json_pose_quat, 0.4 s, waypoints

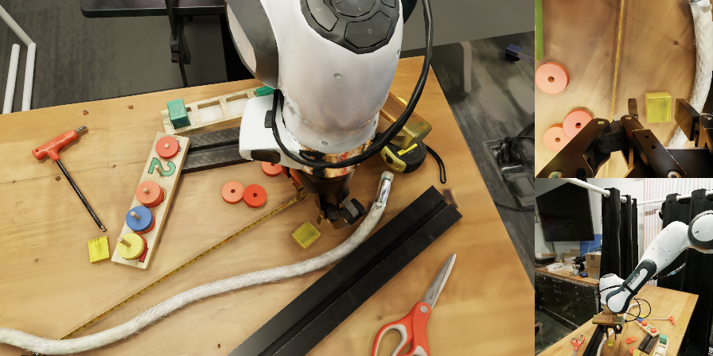R 638 158 68, -1 3 -100, 78 62 1, 36. Camera 869 92 601, -46 0 -89, 0 100 0
{"arm": {"position": [0.638, 0.158, 0.068], "rotation": [0.013, -0.435, -0.900, -0.011], "gripper": 0.036}}

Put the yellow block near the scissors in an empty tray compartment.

{"arm": {"position": [0.657, 0.155, 0.043], "rotation": [0.001, -0.415, -0.910, 0.001]}}
